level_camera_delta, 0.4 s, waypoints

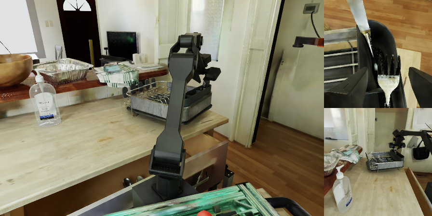R 201 266 951, 41 81 42, 72 -1 -69, 44. Camera 451, 0 39 92, 100 0 0

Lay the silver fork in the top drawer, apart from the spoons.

R509514506500498499498
